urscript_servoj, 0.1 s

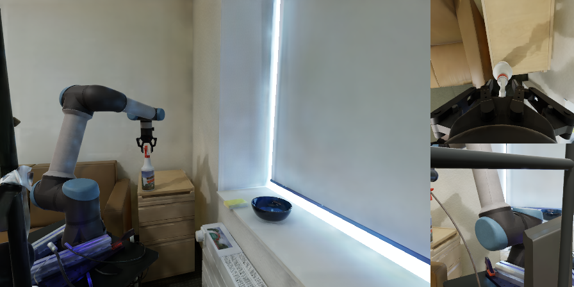R joints -169 -68 78 -100 -90 -27, 606 254 277, 0 0 -100, 62 -79 0, 48. Camera -476 -811 530, 89 44 -14, 45 -89 1
servoj([-2.9501, -1.1920, 1.3664, -1.7458, -1.5736, -0.4753])
rq_move(112)

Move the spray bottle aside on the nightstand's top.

servoj([-2.9519, -1.1899, 1.3859, -1.7656, -1.5733, -0.4764])
